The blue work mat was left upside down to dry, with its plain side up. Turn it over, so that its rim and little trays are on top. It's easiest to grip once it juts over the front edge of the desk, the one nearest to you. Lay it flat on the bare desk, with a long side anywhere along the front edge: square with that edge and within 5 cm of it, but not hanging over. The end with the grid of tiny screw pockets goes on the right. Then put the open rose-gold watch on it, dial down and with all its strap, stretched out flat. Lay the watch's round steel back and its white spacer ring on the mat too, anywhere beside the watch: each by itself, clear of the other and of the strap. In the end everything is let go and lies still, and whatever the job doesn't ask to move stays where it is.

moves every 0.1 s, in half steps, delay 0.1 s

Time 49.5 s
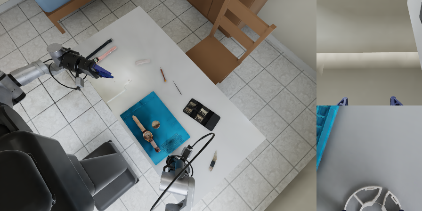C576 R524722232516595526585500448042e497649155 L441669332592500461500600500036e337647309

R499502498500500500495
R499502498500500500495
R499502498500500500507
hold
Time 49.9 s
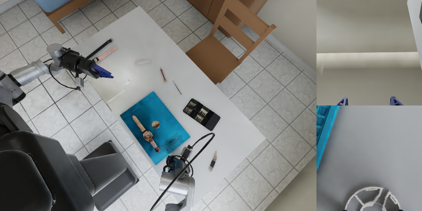C576 R524722232516595526585500448041e497649155 L441669332592500461500600500036e337647309

hold
hold
R498488501
R497474503
R490456522500498500500
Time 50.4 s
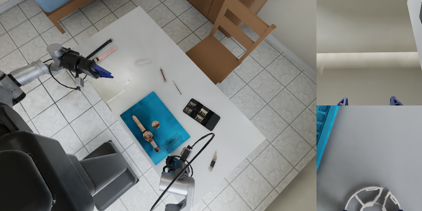C576 R523721232515596525585500448041e498649156 L441669332592500461500600500036e337647309

R484446538502496499500
R462464576502490499500
R447486602501486498500
R436496613502486499500
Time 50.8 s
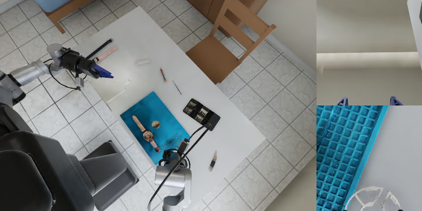C576 R518714242514596526587500451041e500649164 L441669332592500461500600500036e337647309

R439496610500486500500
R449506593500488500500
R460518575500492500500
R479530542
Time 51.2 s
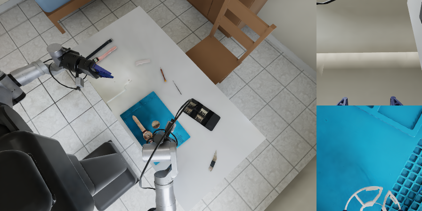C576 R506715262512596527591500459041e499653183 L441669332592500461500600500036e337647309

R491532519
R499524504
R497514503
R501504502
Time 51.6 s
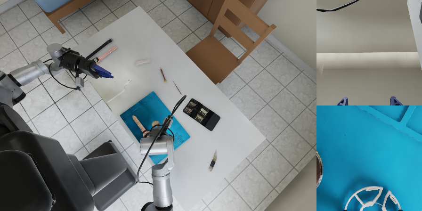C576 R504720266511596527592500460041e497655187 L441669332592500461500600500036e337647309

hold
hold
hold
hold
R499496502502500499516
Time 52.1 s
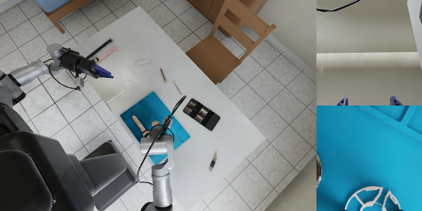C576 R504721266511596527592500460041e497655187 L441669332592500461500600500036e337647309

R499496502502500499516
R500482500500500500509
R502468499
R510444493506494498500
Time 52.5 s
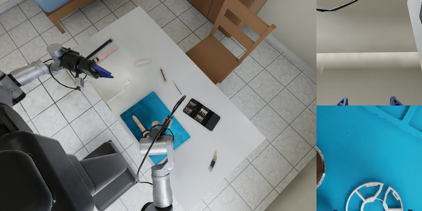C576 R503719266511596527592501460056e497654186 L441669332592500461500600500036e337647309

R515430481510488497500
R532436455517476495511
R543446435525464494511
R551454420528464496513
